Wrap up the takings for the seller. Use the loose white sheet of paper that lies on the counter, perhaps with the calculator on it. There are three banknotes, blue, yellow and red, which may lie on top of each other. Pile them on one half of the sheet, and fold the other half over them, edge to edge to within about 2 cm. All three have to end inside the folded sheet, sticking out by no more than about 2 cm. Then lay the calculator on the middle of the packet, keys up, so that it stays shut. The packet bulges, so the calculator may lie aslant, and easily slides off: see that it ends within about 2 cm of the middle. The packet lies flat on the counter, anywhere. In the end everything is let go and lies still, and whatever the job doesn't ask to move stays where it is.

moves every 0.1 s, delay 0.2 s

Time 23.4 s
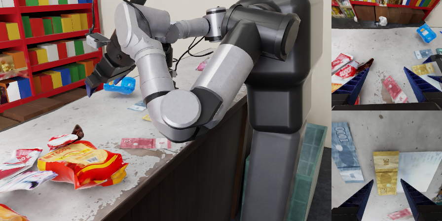C523 R495610522500600500590500456080e552534560 L453575466453576545558488581101e505561391

R505487525500481500500 L522519496493491488500e486481499
R505492525500482500500 L521518496493490488500e486477497
R505496524500482500500 L520519494493490488500
R505499525499482500507 L521519495493490487495
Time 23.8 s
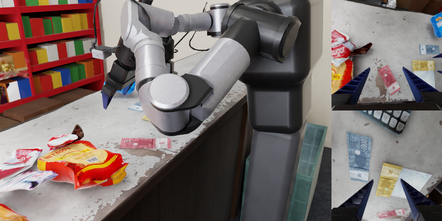C523 R497606533500600501599500483080e556531565 L462584464462587530542487590097e500555392

R505499525499482500507 L521519496494490487495e489488506
R505499525500482500507 L521519496494490487500e489484503
R505499524500482500500 L520519494493490488500
R506500525500482499505 L521519495493489488500
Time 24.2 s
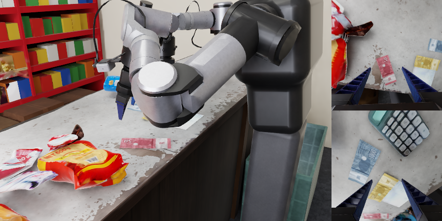C523 R500605544499600500599501512087e559530569 L471592462476596517525489596093e495550394

R506500525500483499500 L522519496493489487500e492491506
R505500525500483500505 L520519494493490488494e494492504
R506500525499482500500 L520520494494491489494
R506500525499482499506 L519524495496494492500
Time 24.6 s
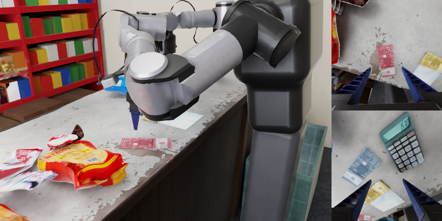C523 R502605554500600501592500540093e562529572 L480600460492600504508496600090e493548396

R506499524500483500500 L518525496498497496500e503498493
R503499514500490500500 L512517497e500488491
R503500514500490500500 L504506497
R504500516500487500500
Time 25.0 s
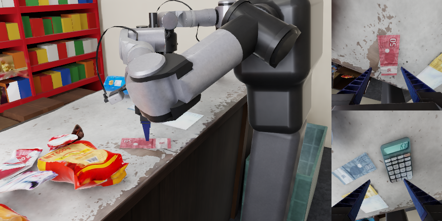C523 R504605564500600500580500560098e564528574 L487608458500600500501500600087e493547396

R504500516500490500500 Le496484497
R504502512500494499505 Le494480496
R503502510500496499505
R503502509
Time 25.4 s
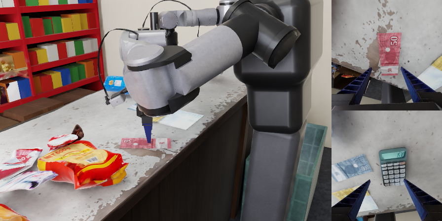C523 R505605569500600500570500572100e566528575 L486608458499600500502500600087e492543395

R503502508499498500500 Le496483498
R502502506 Le495479497
R501501505500499500500
R500501504500498500500
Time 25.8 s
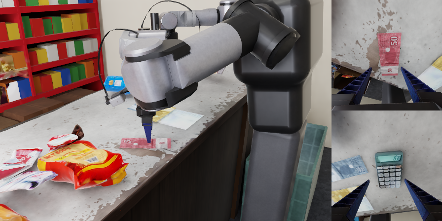C523 R506606573500600500567500574103e566528575 L487608458499600500502500600087e491540394

R501501505
R501501505500499500500
R501501504 Le498487499
Le498489499
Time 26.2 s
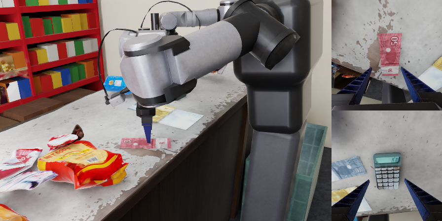C523 R506606574500600500565500576103e566528576 L487608458500600500502500600087e490537394

hold
hold
hold
hold
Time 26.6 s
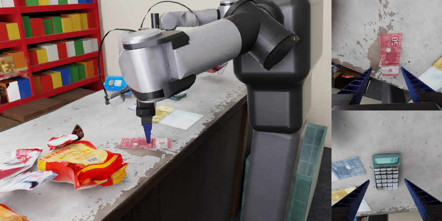C523 R507607575500600500565500576103e566528576 L487608458500600500502500600087e490535394

hold
hold
hold
hold
L496503504
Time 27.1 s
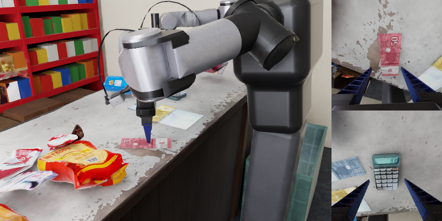C523 R507607575500600500565500576103e567528576 L487608458500600500501500600087e490536395

L492507509
L493512509
L495515506500499499500
L498514503
L500511500e499500501
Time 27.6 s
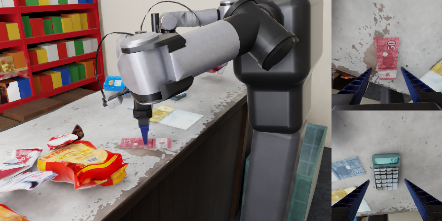C523 R507607575500600500565500576103e567528576 L484612461500600500501500600087e489538397

L501508500e499497500
L500504499
L500503500
L499503500
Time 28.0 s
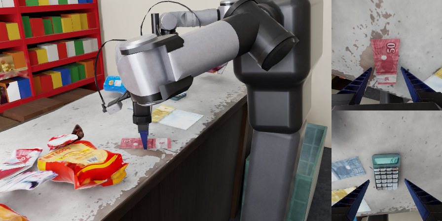C523 R507607575500600500565500576103e567528576 L484616461500600500500500600087e489538398

L500503500500500500460
L501502500500500500460
L501502500500500500472
L502502501500500500483
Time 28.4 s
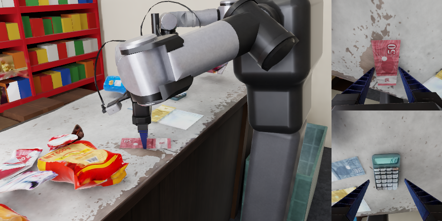C523 R507607575500600500565500576103e567528576 L483616461500600500500500600064e489538398

L502502501500501500483
L502502501500501500483
L502496500
L502490500
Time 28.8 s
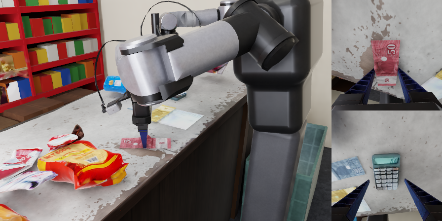C523 R507607575500600500565500576103e567528576 L483616461499600500500500600064e489538398

L500478500
L499470501
L498481502
L498494501
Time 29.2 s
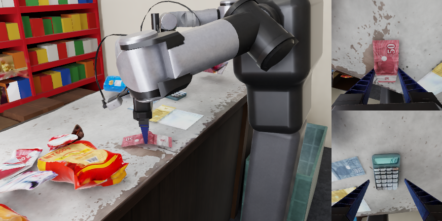C523 R507607575500600500565500576103e567528576 L484609461500600500500500600064e488536397

L500500500
hold
L503499514500493500490
L505498528500486500490
L506498535501484500490
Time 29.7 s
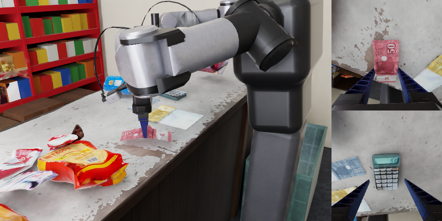C523 R507607575500600500565500576103e567528576 L484607463499600500495500600064e487535400

L505499534500484500490
L506499533500484500490e491499531
L506499533500484500490e491495531
L505498533500484500490
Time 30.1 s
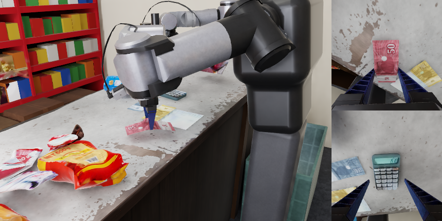C523 R507607575500600500565500576103e567528576 L487607477500600500470500595063e484540412

L505499534500484500490
L505499533500484500490
L506499533500484500490e497494532
L505499533500484500490e498490532
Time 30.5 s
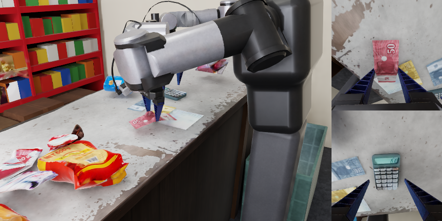C523 R507607575500600500565500576103e567528576 L489606491500600500447500585063e482539425

L504498533500484500490
L506499534500484500490
L505499533500484500490
L505501531500485500490e505494531
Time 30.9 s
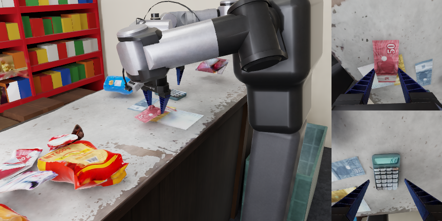C523 R507607575500600500565500576103e567528576 L492605505500600501428500569063e483538438

L504503527499487500490e505492527
L503503519499492500490
L502507513500496500490
L501511510
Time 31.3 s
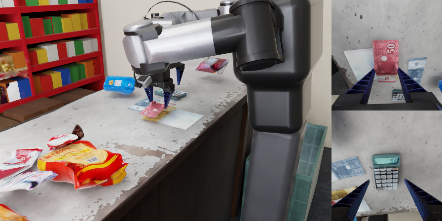C523 R507607575500600500565500576103e567528576 L494606516500600500416500555063e485537449

L502511508500499500490
L502509506
L502508505500499500490e501497506
L501507504e501496505
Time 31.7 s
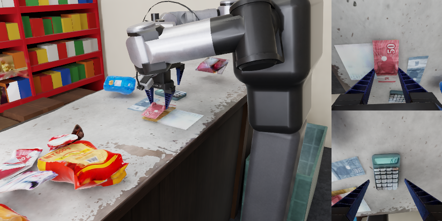C523 R507607575500600500565500576103e567528576 L494610520500600500415500553063e486538452

L499504503
L500504501
L501505501
L501506500
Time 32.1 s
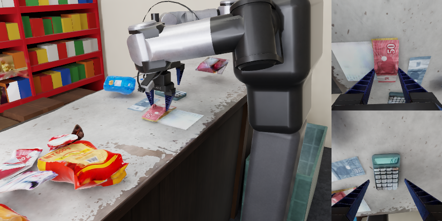C523 R507607575500600500565500576103e567528576 L494612521500600500415500552063e487538453

L501506500
L501504500
L501502500
hold
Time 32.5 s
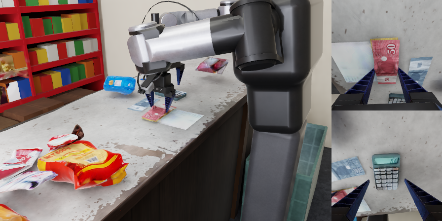C523 R507607575500600500565500576103e567528576 L494613521500600500415500552063e487538454

hold
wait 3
L500500500500499500518
L500500500500499500518
L500500500500500500513
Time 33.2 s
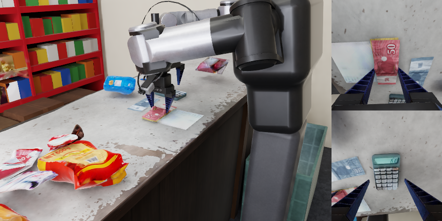C523 R507607575500600500565500576103e567528576 L494614521500600500415500552067e487539454

hold
hold
hold
hold
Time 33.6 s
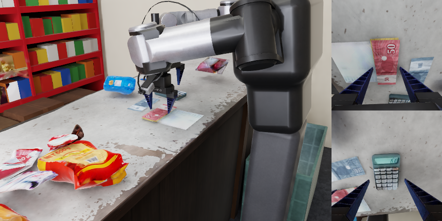C523 R507607575500600500565500576103e567528576 L494614521500600500415500552080e487539454

L500493500
L500485500
L492486511502499499500
L484492520505498498500
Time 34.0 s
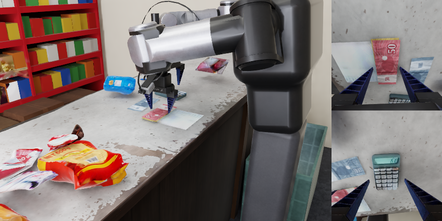C523 R507607575500600500565500576103e567528576 L495611520500600500415500552080e487538454

L481496523506497497500
L481495523505498497500
L481495524505498497505
L481495524506497497505
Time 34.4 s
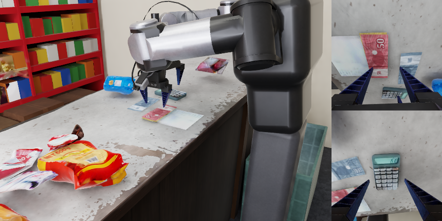C523 R507607575500600500565500576103e567528576 L488609529504600507414500551080e488537457

L488497514503498498500
L490497512503498498500
L489497515504499498500
L487497514503498499500
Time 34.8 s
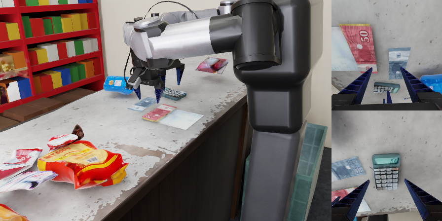C523 R507607575500600500565500576103e567528576 L483609536507599512413500549084e490536462

L493497508
L495500507
L495502508501500499500
L495502508
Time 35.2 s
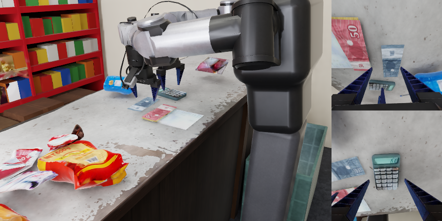C523 R507607575500600500565500576103e567528576 L479609540508599515412500548084e493535466

L495501506
L497500505
L497500505502499500500
L496500505
